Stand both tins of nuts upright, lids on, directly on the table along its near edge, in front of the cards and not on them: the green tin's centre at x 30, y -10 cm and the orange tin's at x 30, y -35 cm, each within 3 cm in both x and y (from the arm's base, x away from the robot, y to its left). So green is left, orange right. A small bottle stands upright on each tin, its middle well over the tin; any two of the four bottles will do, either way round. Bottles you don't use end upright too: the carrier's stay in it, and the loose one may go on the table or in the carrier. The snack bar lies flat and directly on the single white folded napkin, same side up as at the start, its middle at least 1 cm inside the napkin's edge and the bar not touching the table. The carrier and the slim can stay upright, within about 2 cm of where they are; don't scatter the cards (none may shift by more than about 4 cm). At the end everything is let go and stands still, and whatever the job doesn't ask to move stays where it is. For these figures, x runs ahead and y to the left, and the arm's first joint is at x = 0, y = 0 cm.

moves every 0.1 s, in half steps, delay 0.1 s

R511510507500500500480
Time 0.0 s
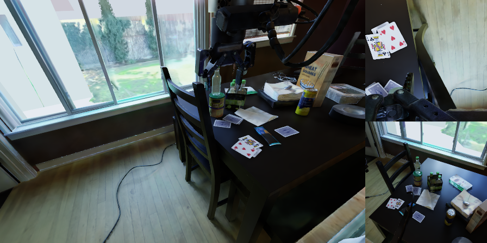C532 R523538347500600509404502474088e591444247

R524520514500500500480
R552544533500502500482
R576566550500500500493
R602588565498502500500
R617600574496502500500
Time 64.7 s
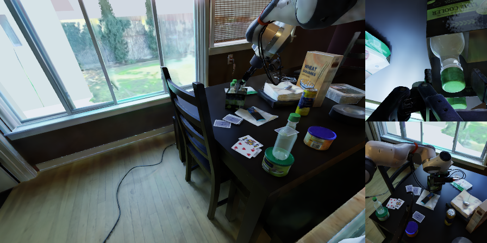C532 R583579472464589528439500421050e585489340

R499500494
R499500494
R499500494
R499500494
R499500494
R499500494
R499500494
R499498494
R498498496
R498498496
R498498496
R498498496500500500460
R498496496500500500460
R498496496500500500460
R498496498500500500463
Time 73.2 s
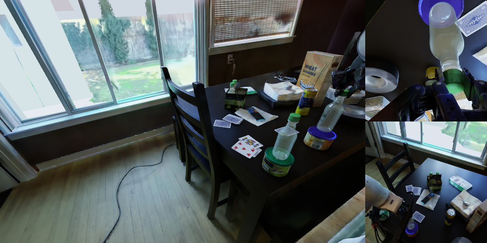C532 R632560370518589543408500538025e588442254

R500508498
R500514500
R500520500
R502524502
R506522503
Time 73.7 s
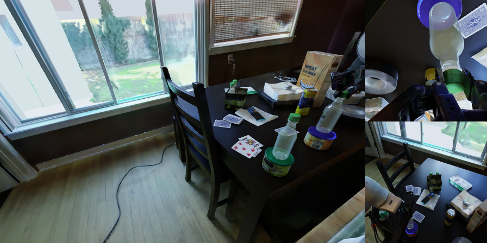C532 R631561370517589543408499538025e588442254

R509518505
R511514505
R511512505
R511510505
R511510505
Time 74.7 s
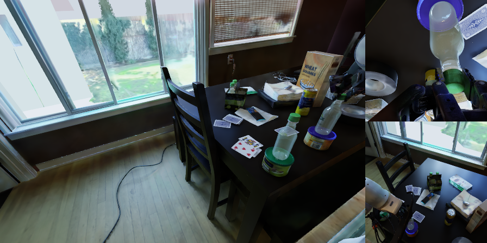C532 R632563370517588543408499538025e589442257

R502504500
hold
hold
R500502496
R500502496
R500502496
R500502496
R500502496
R500502496
R500502496
R500502496
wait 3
R500502498498500500540
R500500498498500500540
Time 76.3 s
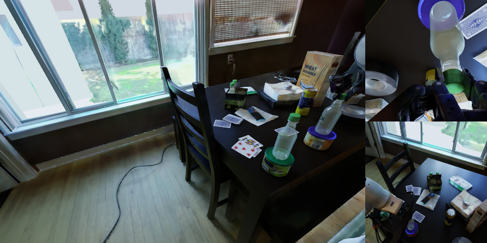C532 R632563370518589543408500538025e589442257

R500500498498500500540
R498494500500500500532
R495478494500500500522
R493466489500500500513
R482430478
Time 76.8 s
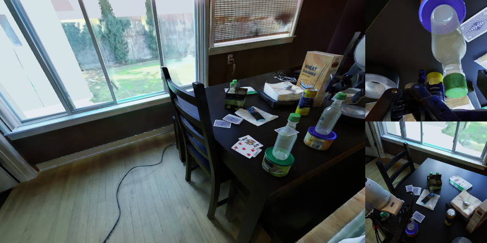C532 R632564369517589541408500539065e588442256

R469396469
R436374483
R405364498506498499500
R383372515506498501500
R374386526506500503500
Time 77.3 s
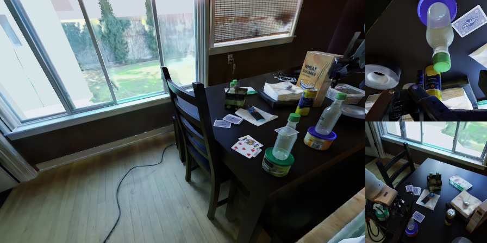C532 R626549367519589540408503539067e584446240

R394412526505500506500
R416432523503500506500e510514467
R447458516503500508500
R465474510501500508500
R476484505501500506500
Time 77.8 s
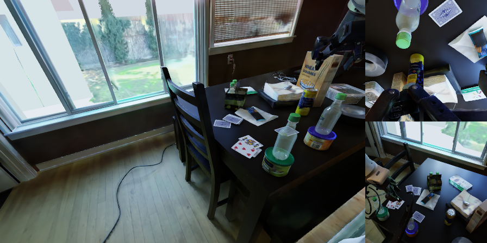C532 R612536371520589542408503538067e582449231

R480486504501500506500
R480486504503500506500
R480486504503500506500
R482488504503500506500
R488490501
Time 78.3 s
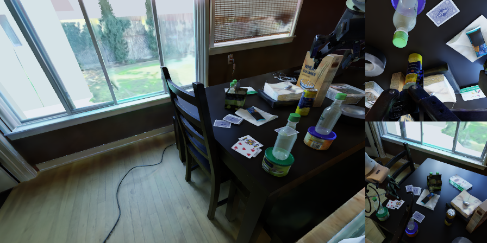C532 R611535371519589542408501538067e582449231

R494494499
hold
hold
hold
hold
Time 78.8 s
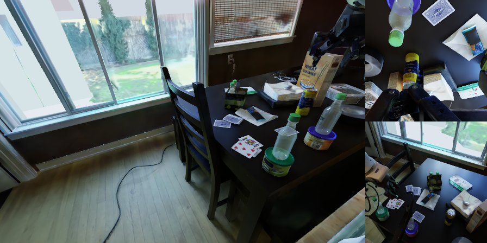C532 R609534371517589543408500538067e583450230

hold
hold
hold
hold
hold
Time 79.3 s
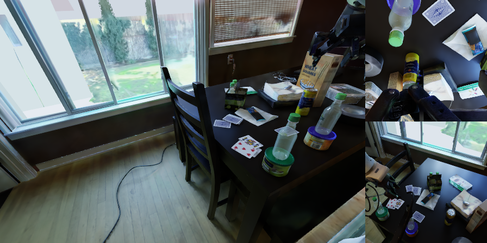C532 R609534371517589543408499538067e583450230

hold
hold
hold
hold
hold
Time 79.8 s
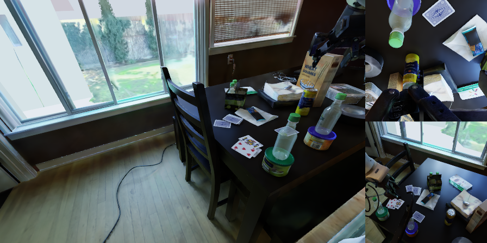C532 R609534371517589543408500538067e583450230

done
